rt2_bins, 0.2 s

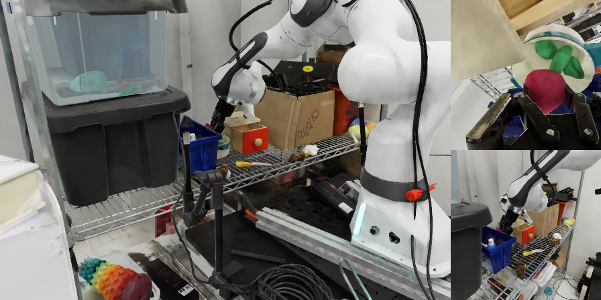R 802 -28 82, 41 27 -87, -84 48 -25, 53. Camera -428 650 569, 80 -48 -37, -52 -85 -1

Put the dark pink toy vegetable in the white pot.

0 129 129 123 128 128 128 218
